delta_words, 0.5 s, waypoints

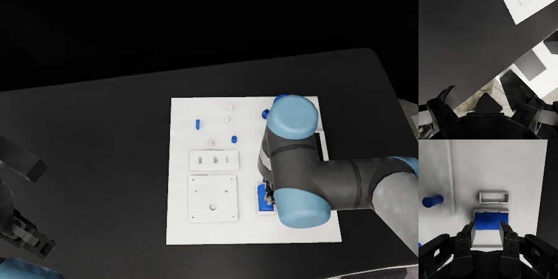R 129 825 332, 0 100 0, 1 0 -100, 36. L -270 584 164, 2 100 1, 86 -1 -50, 85. Camera 900, 0 88 48, 100 0 0

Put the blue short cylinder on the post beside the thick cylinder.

R right 36 up 7 away 89 ccw 30
